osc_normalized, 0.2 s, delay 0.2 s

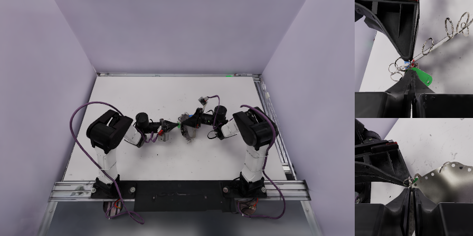R 328 -33 89, 27 96 -9, 65 -25 -72, 2. L 314 11 82, 9 -99 -7, -71 -1 -70, 1. Camera -110 11 854, 52 -1 -86, -1 -100 0

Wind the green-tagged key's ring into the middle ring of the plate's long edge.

[0.000, 0.000, 0.000, 0.000, 0.000, 0.000, 1.00, 0.002, 0.000, 0.003, -0.003, -0.005, 0.001, 1.00]
